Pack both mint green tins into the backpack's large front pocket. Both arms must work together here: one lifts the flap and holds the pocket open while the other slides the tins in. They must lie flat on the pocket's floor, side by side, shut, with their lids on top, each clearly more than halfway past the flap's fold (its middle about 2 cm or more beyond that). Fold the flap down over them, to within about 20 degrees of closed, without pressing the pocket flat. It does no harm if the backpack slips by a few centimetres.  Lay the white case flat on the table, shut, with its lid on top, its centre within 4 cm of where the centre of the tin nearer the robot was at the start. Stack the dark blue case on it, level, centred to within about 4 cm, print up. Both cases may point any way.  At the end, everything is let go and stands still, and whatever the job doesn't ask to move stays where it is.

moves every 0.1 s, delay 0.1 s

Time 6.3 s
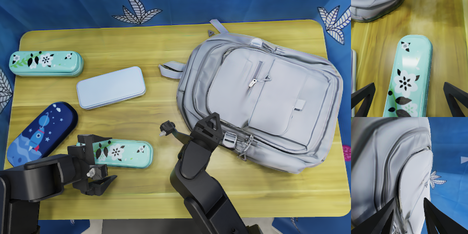C579 R520643277544545577524411538040e551634182 L453645252559576526511524404099e389633181

R503507506 L499527503
R503503507 L499525502
R504500511e497500505 L501517500
R506500515e497499507 L502510499e494498499
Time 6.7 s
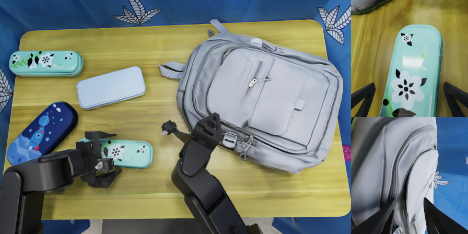C579 R521646277544546577524411540040e551634182 L453653254559577525511524403099e390633181

R508499516 L500505498e489496500
R509498517 L497506495499501503500
R512492516506502506500 L498502498500500501490
R513486514512503514500 L502501498500500501490
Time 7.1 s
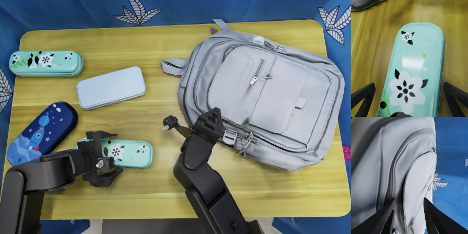C579 R522645282542546578526411538040e550634183 L453655255560576525512523403097e388632181

R515482508515505518494 L501501497500500501495
R516482502516506520494 L502500498e494497501
R515481498517508521492 L502500498500500500460e492496501
R511481496517509522500 L499500498500501501460
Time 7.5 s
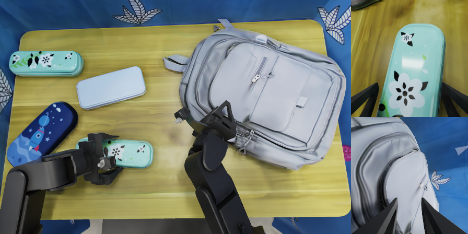C579 R527638285537537585550415515033e549635178 L454655254559576525513522403086e387632181

R509483494516509522492 L499499500501500500460
R512483493516510522495 L499499500501500500460
R515485492514510523493 L498494500500500500460
R516486492513509524500 L499489500
